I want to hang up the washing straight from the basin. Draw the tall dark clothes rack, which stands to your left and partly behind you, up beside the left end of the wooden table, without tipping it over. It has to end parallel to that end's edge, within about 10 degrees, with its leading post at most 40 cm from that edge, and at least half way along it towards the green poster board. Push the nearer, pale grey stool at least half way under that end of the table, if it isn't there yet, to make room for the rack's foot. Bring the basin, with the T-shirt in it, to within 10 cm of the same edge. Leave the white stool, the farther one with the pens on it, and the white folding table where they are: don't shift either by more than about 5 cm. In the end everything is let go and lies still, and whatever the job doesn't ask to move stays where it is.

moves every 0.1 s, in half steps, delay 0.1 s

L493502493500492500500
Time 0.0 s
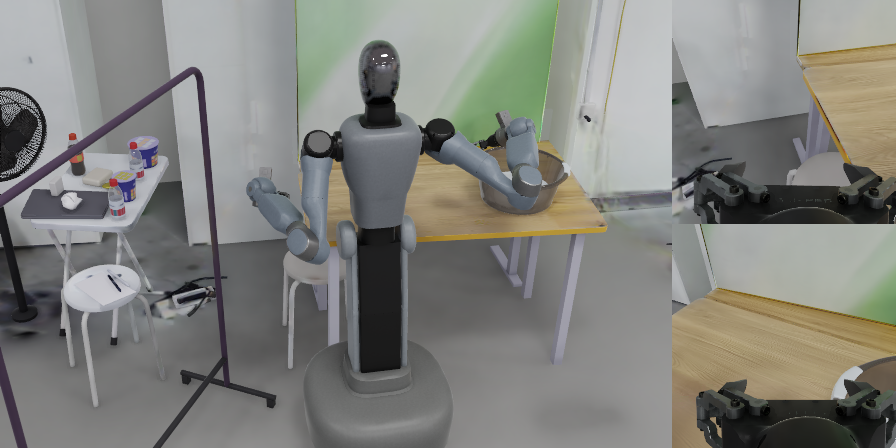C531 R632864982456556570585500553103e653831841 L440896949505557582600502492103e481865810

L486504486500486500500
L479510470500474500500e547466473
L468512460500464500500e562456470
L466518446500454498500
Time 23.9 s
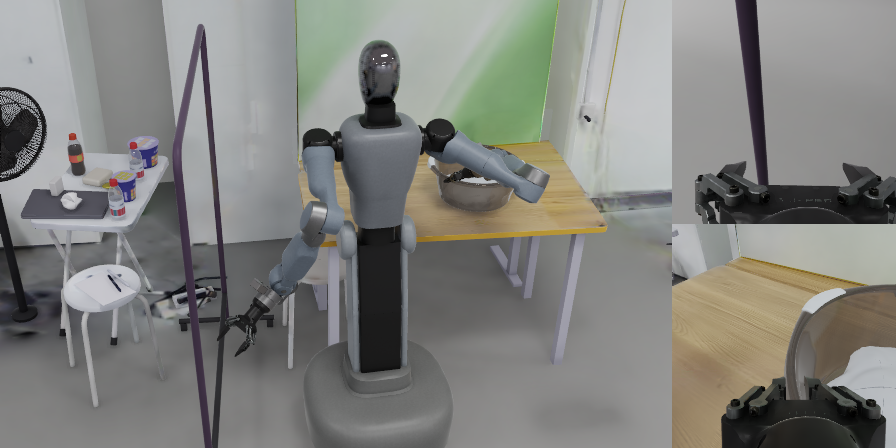C531 R607902988449557564578499563020e661833854 L408943781437556446435500576102e492825792

R378492512
R378492512
R379492510
R381490510e527516596
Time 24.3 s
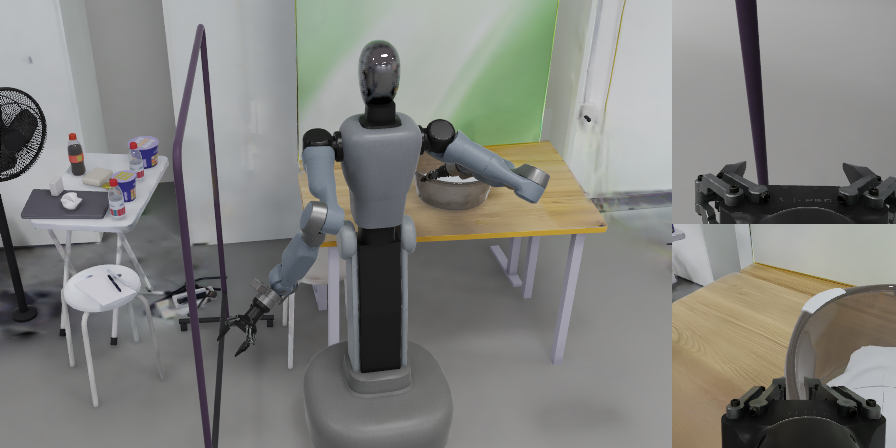C531 R584902990449557564578499563020e664838865 L408943781437556446435500576102e492825792

R381490510e526516612
R381492510
R383492511
R380490512e459594590
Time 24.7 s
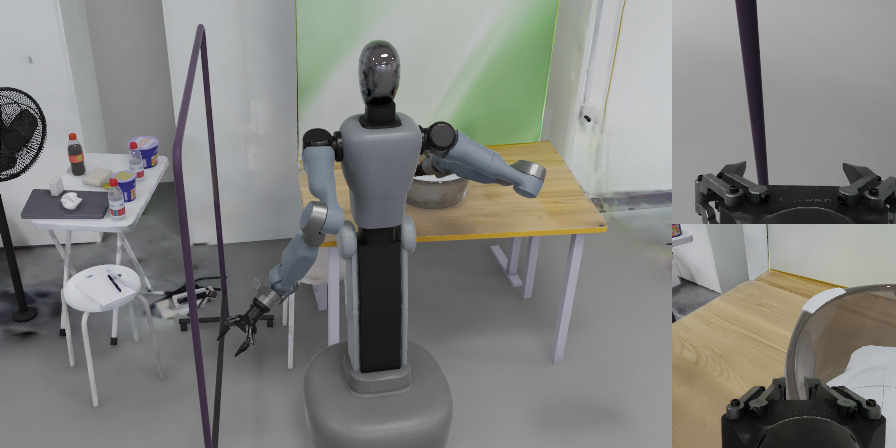C531 R561902993449558564578499563020e665846884 L408943781437556446435500576102e492825792

R380490514e441600587
R380490514
R382490517
R384492517e443534634
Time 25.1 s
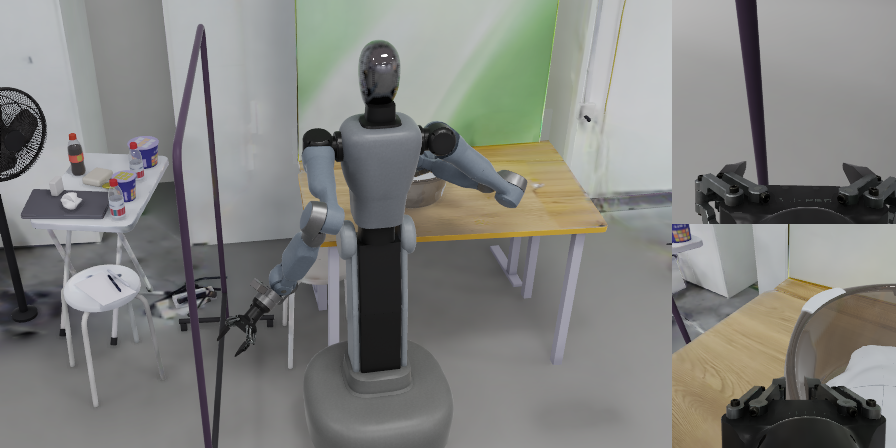C531 R538902995448557563577500563020e654864902 L408943781437556446435500576102e492825792

R386494515e432530630
R386494515
R386494517
R386496517e400528591
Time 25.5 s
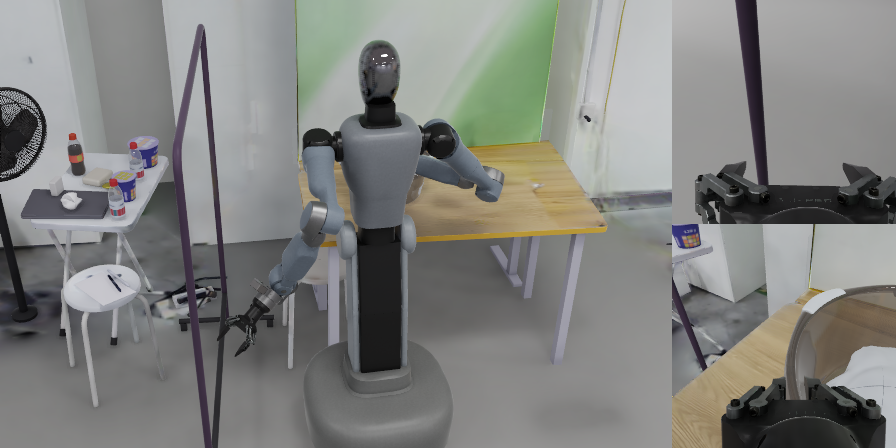C531 R515901997448557563577500564020e639872925 L408943781437556446435500576102e492825792

R388496518e397520582
R394498517
R402498516
R423502513
